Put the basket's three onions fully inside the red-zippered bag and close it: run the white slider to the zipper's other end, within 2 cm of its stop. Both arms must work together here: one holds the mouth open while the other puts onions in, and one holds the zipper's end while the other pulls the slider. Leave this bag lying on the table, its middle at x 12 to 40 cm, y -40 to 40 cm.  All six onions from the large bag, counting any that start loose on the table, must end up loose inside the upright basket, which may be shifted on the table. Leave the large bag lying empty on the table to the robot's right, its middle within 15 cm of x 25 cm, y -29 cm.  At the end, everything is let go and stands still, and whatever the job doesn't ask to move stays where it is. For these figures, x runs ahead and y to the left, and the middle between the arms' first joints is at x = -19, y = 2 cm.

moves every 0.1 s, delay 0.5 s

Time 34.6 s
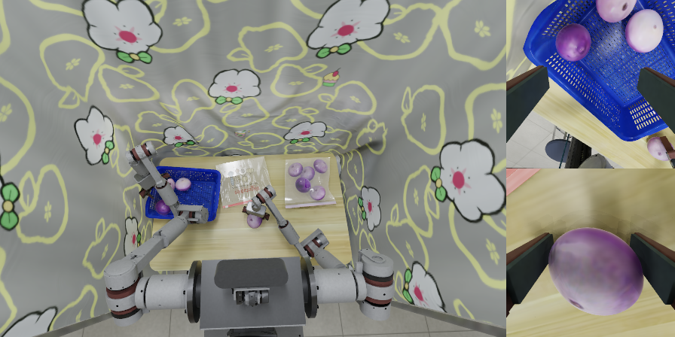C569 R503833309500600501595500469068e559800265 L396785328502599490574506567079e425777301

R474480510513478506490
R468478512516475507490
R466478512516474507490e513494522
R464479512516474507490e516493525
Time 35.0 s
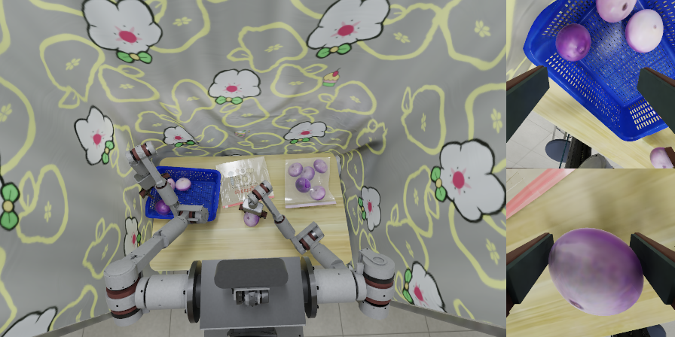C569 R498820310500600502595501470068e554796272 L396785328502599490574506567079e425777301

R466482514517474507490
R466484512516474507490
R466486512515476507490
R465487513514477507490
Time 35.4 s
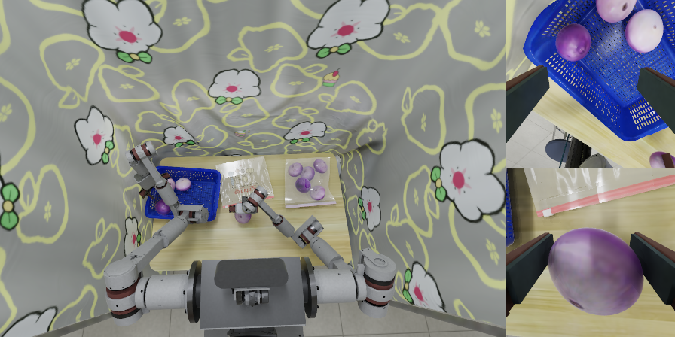C569 R483809313483597520598515511068e555793280 L396785328502599490574506567079e425777301

R462490514514476506490e519492521
R459492515515475506490e520491522
R461496515516475507490
R462500514516475507490
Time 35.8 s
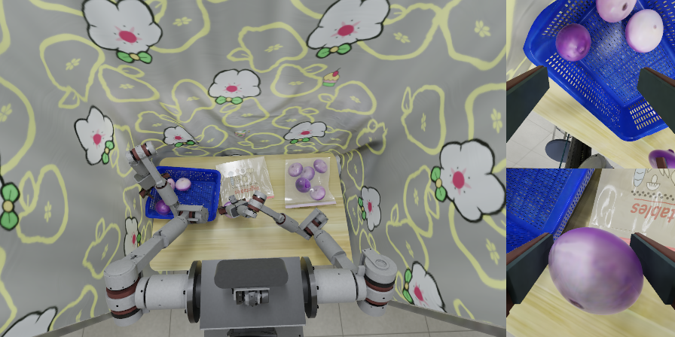C569 R467802319462587532584518552068e561791288 L396785328502599490574506567079e425777301

R469505512513478505490
R475508510511481505490
R473522510506491503490
R471537511
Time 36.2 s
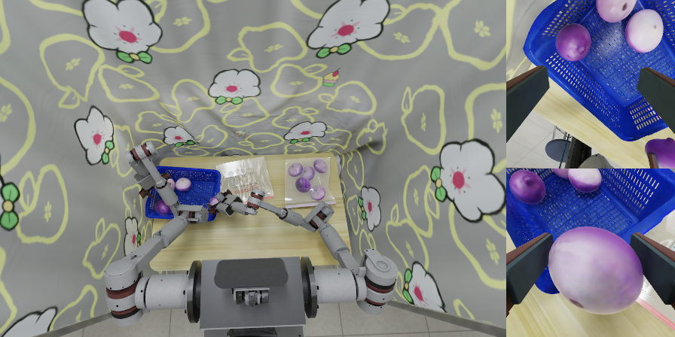C569 R448797323439573531555511583069e568788295 L396785328502599490574506567079e425777301

R473542505
R477544503e482512477
R486536501e486513477
R491524498
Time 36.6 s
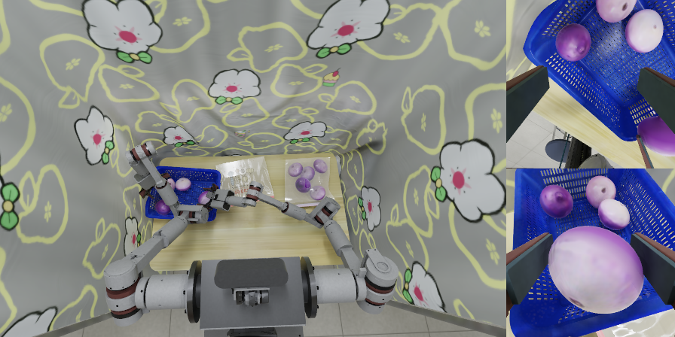C569 R436802329427564525532499595069e572788297 L396785328502599490574506567079e425777301

R496511499500500500514
R499503499500499500509
R500500500500500500508
Re497502496
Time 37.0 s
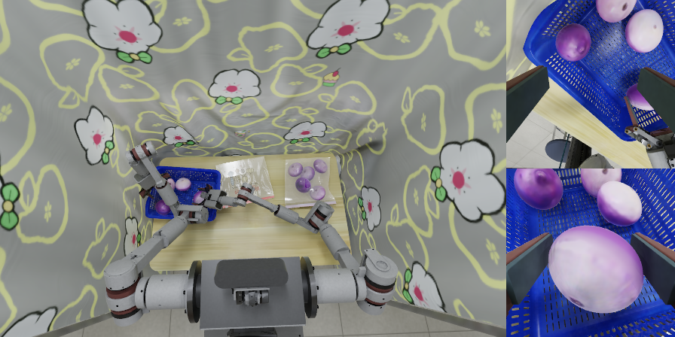C569 R427820330428565524532500595069e568791292 L396785328502599490574506567079e425777301

hold
hold
hold
hold
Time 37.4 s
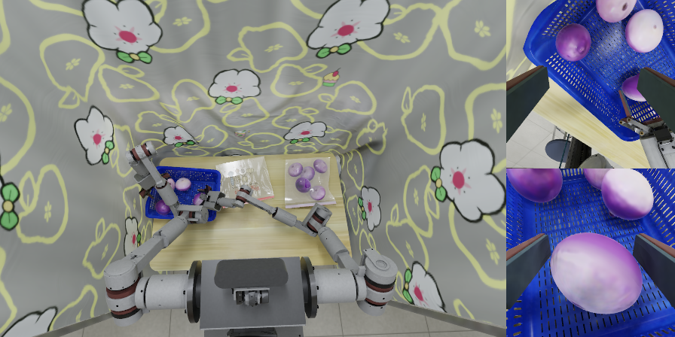C569 R426822331427564524531499595075e566792289 L396785328502599490574506567079e425777301

hold
hold
hold
hold
